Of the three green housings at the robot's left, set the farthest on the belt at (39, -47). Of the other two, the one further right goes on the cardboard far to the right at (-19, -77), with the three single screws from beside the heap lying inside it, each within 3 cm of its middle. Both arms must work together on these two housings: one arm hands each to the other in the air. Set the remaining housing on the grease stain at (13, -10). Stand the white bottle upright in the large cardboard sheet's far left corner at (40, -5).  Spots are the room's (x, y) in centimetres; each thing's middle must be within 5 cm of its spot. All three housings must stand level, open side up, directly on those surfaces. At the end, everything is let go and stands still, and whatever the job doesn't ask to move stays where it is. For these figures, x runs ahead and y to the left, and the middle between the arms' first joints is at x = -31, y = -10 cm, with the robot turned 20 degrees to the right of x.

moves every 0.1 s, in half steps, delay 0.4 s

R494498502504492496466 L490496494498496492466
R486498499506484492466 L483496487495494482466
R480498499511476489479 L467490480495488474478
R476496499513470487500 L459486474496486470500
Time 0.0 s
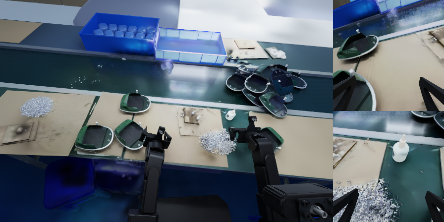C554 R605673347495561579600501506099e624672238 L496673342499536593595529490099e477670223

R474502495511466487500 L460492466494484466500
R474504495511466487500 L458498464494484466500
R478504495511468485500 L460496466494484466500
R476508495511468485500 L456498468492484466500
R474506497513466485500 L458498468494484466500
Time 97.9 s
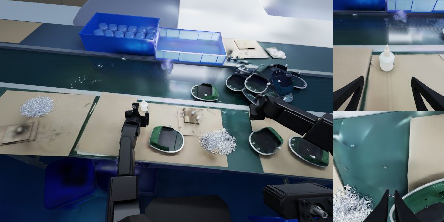C554 R633675363505599511598498478009e667602297 L474672370512541591599500487074e462661249

R565482475502510500500e536496454
R563482473504510500500e536496452
R562484471506510500500
R562484469504510502500
R562482467504510502500
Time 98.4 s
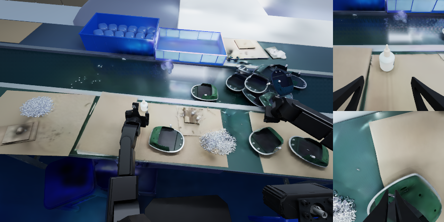C554 R652673358506599511595498468009e676600287 L474672370512541591599500487074e462661249

R558484461504510500500
R556486459504510500500
R554488459504508502500
R556488459504508500500
R556486459502510500500
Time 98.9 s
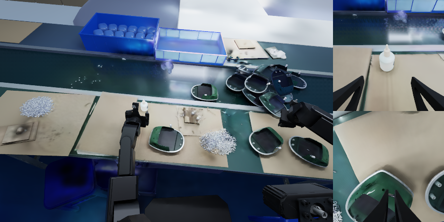C554 R668672350508599513591499458009e684597276 L474672370512541591599500487074e462661249

R552490459502508500500
R552494461504506500500
R554504457502506500500e516488455
R556510457502506500500e514490459
R554520463
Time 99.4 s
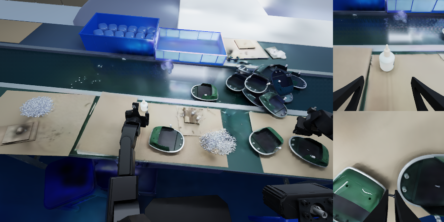C554 R681672341509599514587499451009e689594266 L474672370512541591599500487074e462661249

R560524463
R560524467
R554526467
R537528478
R525528487
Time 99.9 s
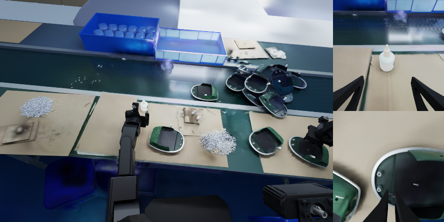C554 R693677331508599515586501449009e692591258 L474672370512541591599500487074e462661249

R510524497
R502522498
R492518502500500502514
R490508501500500502514
R496500502500500502510
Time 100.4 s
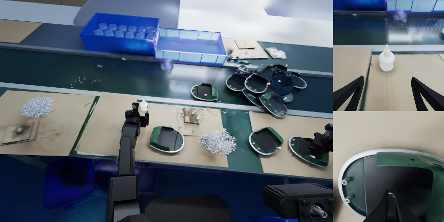C554 R703683326510598516585500447009e692591256 L474672370512541591599500487074e462661249

R496498502
R498498502
R496498502
R490476503
R486454505
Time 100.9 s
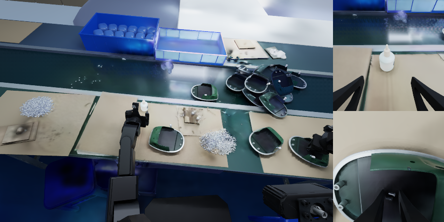C554 R703686326510598515585500447021e692593256 L474672370512541591599500487074e462661249

R459442512
R445432519506498500500
R427442520504494502500
R419450524504492502500
R421456526506490500500
R419462526506490502500
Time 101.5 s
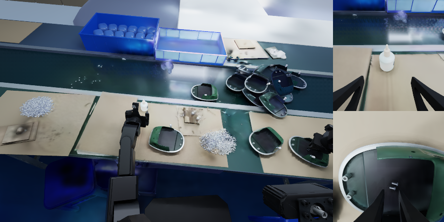C554 R699680325511599513583498445021e693590256 L474672370512541591599500487074e462661249

R417470524504488502500
R411478528502486502500
R407486527502486504500e491534526
R409490523502486504500e489536527
R411494520502486504500
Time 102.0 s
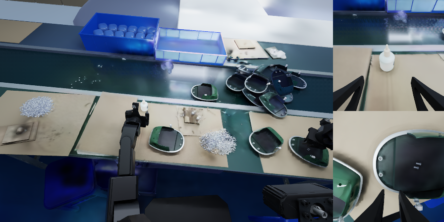C554 R684671327510599512585498447021e692590256 L474672370512541591599500487074e462661249

R415494518500486502500
R413494518500486502500
R413492524502484502500
R413496520502484502500
R417496520502486502500
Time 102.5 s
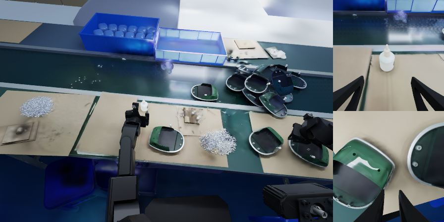C554 R667670331508599512588498453021e690596262 L474672370512541591599500487074e462661249

R417496520500486502500
R419498522500488502500
R417500524502486502500
R419502522502486502500
R421502522500488502500
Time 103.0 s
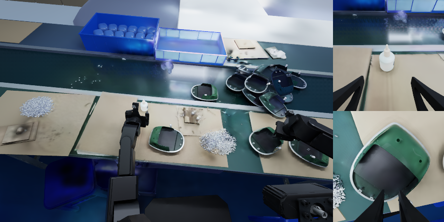C554 R648671334506599510592498461021e685602273 L474672370512541591599500487074e462661249

R423502524500488500500
R425504526502488500500
R429508526500490500500
R435512527500490500500
R434510531500490500500
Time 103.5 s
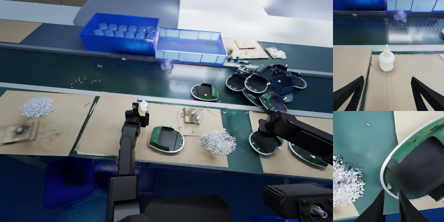C554 R629673338504600509595499470021e676607285 L474672370512541591599500487074e462661249

R434510529500492500500
R432510531502492500500
R430510531502490500500
R432510529500490500500
R434510531500492500500
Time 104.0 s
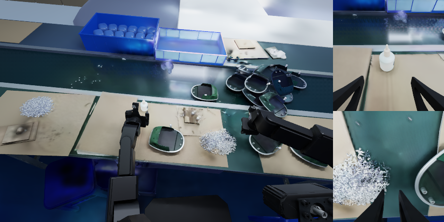C554 R611677342502600507598500478021e664612296 L474672370512541591599500487074e462661249

R434510531500492498500
R434512531500492498500
R434510531502492500500
R463504524
R471508521502496498500e467494518
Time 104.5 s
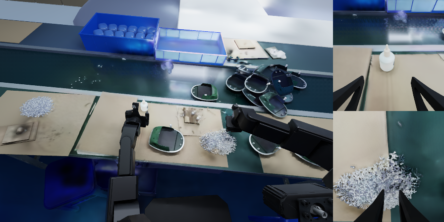C554 R594681347500600505599501486021e651615305 L474672370512541591599500487074e462661249

R469510520e465494518
R467510520500496498500
R469504514
R487508511
R495512512
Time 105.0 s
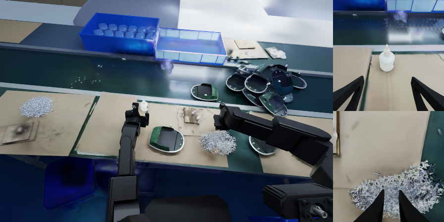C554 R582685352501600504600500492021e639617311 L474672370512541591599500487074e462661249

R492516508
R488512505
R490514501
R492516502
R492514504
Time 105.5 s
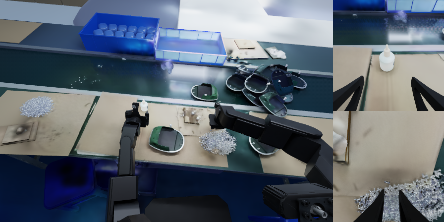C554 R577687354501600505600500494021e634618313 L474672370512541591599500487074e462661249

R490512503
R496508502
hold
hold
hold
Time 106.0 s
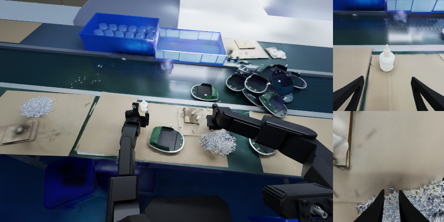C554 R575691355501600505600499494021e631620313 L474672370512541591599500487074e462661249

hold
R502502498
R506506496
R508506494
R504506496
R500508500
R500510500
R504512500
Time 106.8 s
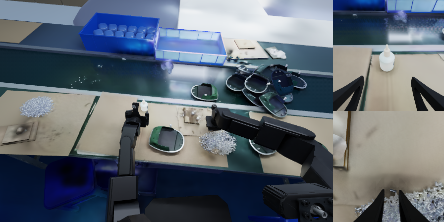C554 R575693354501600504600500494021e631621312 L474672370512541591599500487074e462661249

R504512502
R500500500
R500500500500500500500
hold
hold
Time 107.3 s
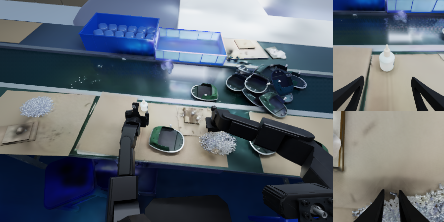C554 R575694354500600504600500495021e631622312 L474672370512541591599500487074e462661249

R500500500500500500485
R500502500500500500485
R502502500500500500493
hold
hold
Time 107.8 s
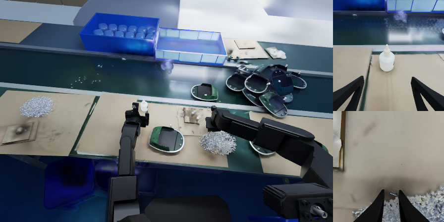C554 R575694354500600504600500495017e631622312 L474672370512541591599500487074e462661249

hold
R504480508
R505458514
R523442527502502500500
R540432540506504500500
R562446537506508500500
R569462529504508500500
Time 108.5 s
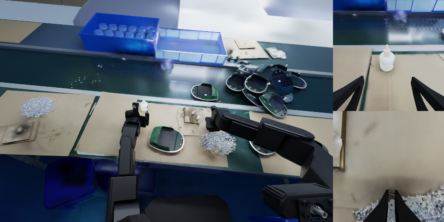C554 R575694353500600503600500495009e632622312 L474672370512541591599500487074e462661249

R563468523504506500500
R563464525504508500500
R565462523504508502500
R567466521506508502500
R569470514506508500500
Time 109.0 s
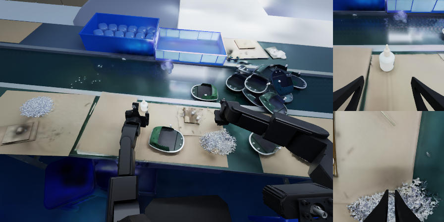C554 R587686360502600505599499489009e639615312 L474672370512541591599500487074e462661249

R568470507504508500500
R566470503504506502500
R568470505504506502500
R568472501504508500500
R566474499504508500500
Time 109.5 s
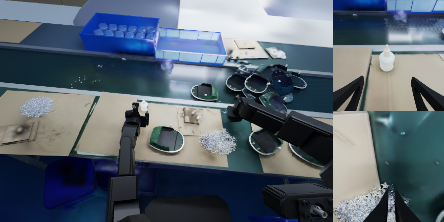C554 R605681363503600507598498481009e650611308 L474672370512541591599500487074e462661249

R564474497504506502500
R568476495504508502500
R570478494504508500500
R566478493504508500500
R565484487504508502500
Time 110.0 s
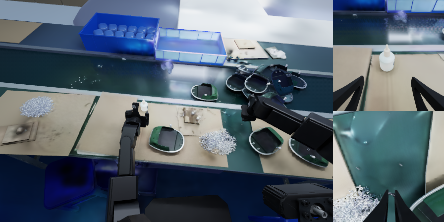C554 R622678363504600508597498475009e660607302 L474672370512541591599500487074e462661249

R565486485504506502500
R567486479502506500500
R567484479502508500500
R563484479504508500500
R563486475504508500500
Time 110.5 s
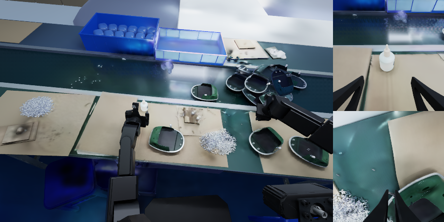C554 R640674362505599511594499467009e670603294 L474672370512541591599500487074e462661249

R562488471502506502500
R562488469502506502500
R562486465504508500500
R558486463504508500500
R554488459502506500500e529492447
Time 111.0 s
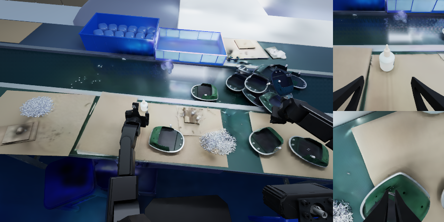C554 R659672356506599512592499460009e679600283 L474672370512541591599500487074e462661249

R554488461502506500500e527492447
R554492461504506500500
R556488461504508500500
R556492459502506500500
R556498459502504500500
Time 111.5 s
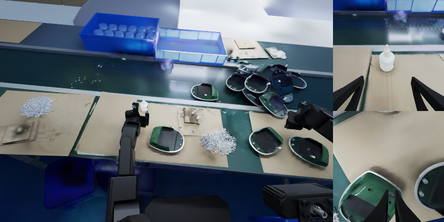C554 R674672347508599513588499453009e686597272 L474672370512541591599500487074e462661249

R556508459502504500500
R558512459502506500500
R560522461
R562526463
R556530465
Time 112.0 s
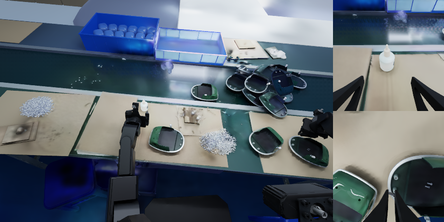C554 R688672338508599515586501450009e690593262 L474672370512541591599500487074e462661249

R552530467
R537530478
R523530487
R508526496
R502524496
